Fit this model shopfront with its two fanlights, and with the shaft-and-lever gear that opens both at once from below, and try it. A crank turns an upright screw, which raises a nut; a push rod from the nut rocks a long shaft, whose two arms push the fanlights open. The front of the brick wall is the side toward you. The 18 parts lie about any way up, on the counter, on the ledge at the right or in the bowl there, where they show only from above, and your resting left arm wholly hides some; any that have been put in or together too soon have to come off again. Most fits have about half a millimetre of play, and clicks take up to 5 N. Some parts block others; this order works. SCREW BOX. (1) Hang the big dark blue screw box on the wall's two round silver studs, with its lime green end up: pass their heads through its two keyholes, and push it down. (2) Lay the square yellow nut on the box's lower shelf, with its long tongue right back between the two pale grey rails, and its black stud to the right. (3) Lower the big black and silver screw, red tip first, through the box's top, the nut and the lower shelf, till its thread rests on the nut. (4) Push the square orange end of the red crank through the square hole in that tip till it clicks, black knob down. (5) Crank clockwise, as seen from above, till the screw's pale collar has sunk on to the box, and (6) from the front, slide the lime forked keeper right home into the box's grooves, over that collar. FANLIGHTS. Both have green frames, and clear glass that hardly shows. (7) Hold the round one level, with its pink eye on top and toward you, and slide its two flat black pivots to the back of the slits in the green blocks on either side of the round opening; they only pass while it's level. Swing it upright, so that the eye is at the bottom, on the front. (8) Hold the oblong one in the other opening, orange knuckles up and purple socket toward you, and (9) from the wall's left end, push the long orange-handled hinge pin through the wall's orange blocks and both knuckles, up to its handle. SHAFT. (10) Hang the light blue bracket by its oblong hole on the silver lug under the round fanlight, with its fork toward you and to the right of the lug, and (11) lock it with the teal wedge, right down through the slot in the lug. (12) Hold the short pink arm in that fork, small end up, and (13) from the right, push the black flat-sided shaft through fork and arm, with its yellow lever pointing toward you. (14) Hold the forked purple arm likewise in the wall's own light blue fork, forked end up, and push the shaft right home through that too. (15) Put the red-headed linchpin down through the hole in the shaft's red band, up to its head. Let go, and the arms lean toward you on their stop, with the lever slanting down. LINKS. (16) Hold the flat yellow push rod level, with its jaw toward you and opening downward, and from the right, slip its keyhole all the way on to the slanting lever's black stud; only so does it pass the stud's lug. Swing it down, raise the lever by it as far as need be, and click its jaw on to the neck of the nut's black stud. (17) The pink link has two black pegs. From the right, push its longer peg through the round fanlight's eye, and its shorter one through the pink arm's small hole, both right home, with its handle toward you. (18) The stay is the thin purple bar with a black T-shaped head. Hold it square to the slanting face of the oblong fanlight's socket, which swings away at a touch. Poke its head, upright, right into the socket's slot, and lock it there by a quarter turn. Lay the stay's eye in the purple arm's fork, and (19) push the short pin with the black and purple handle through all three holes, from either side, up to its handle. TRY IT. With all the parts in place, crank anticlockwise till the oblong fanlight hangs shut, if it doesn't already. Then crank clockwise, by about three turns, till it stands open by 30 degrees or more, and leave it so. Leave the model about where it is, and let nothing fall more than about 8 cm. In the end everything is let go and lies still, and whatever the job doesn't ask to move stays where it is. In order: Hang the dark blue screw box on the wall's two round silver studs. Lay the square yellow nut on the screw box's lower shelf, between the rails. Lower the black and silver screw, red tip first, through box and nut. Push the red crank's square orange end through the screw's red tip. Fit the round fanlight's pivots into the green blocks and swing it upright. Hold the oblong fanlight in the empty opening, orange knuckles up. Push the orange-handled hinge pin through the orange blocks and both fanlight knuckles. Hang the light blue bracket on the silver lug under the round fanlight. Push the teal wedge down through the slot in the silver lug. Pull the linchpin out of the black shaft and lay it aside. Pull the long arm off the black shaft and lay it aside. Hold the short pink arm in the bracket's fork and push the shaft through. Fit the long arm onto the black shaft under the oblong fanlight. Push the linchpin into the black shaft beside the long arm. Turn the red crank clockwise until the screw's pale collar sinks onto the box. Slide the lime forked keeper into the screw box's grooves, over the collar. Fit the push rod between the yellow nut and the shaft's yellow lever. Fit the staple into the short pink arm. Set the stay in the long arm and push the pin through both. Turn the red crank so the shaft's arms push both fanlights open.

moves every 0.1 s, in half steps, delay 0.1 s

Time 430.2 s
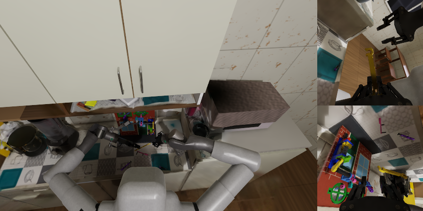C551 R498735368455582535460516410028e599673312 L475745362593526474508416446011e378716311

R487500487523452494500e511498485
R489502485523454494500e507490485
R489500487525454494500
R489502487525452494500
R489502487525452494500
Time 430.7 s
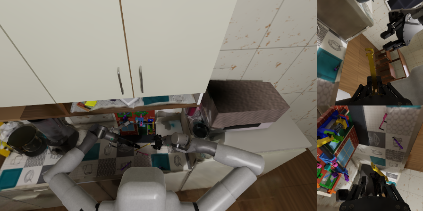C551 R495735365445578531500537407028e602674309 L475745362593526474508416446011e378716311

R489502489523456494500
R489502491522458496500
R490504497516468497500
R492506501510478497500
R488514505506490499500
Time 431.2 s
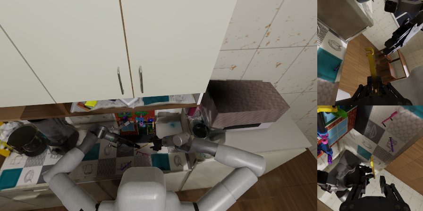C551 R491735362438575523536554424028e602673309 L475745362593526474508416446011e378716311

R483522507
R490518503e485484509
R498508502e492484501
R502500504
hold
